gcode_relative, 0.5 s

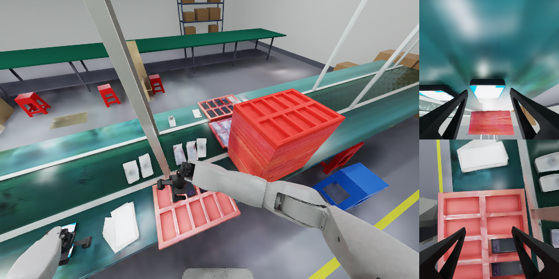R 465 248 155, -14 48 -87, 96 29 1, 87. L 235 751 22, -12 42 -90, -96 -28 0, 79. Base. Camera 158 59 883, 69 0 -72, 0 -100 0

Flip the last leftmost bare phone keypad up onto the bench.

T1 G91 G1 X0.0 Y0.0 Z0.0 A0.0 B0.0 C0.0 S86.3
T2 G91 G1 X6.9 Y-1.8 Z6.2 A-0.1 B-0.6 C-0.3 S79.6
